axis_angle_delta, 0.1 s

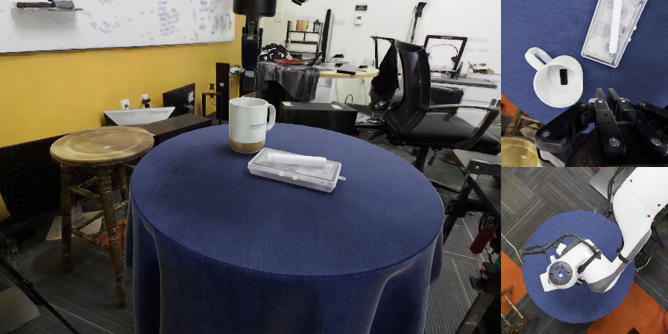R 649 -17 168, 2 1 -100, -26 96 0, 13. Camera 467 502 263, 28 -85 -45, -94 -33 4

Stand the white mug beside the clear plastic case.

position: 1.9 -3.0 -2.3; rotation: 0.18 0.98 -0.10 0.7; gripper: 3.0
